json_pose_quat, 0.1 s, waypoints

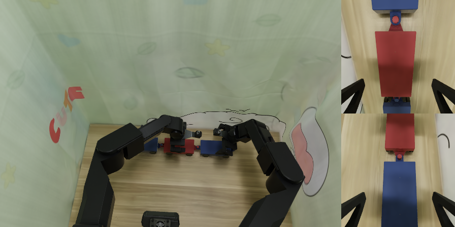R 507 -225 103, -1 59 -81, 100 0 -1, 99. L 506 -46 101, 0 -11 -99, -100 2 0, 98. Camera 10 -37 1319, 47 3 -88, 5 -100 -1
{"right": {"position": [0.507, -0.225, 0.103], "rotation": [0.223, -0.671, -0.673, -0.217], "gripper": 0.099}, "left": {"position": [0.506, -0.046, 0.101], "rotation": [0.042, 0.698, -0.713, 0.040], "gripper": 0.098}}

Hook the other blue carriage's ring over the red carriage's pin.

{"right": {"position": [0.506, -0.230, 0.105], "rotation": [0.218, -0.674, -0.670, -0.222], "gripper": 0.100}, "left": {"position": [0.508, -0.044, 0.105], "rotation": [0.047, 0.698, -0.713, 0.048], "gripper": 0.100}}
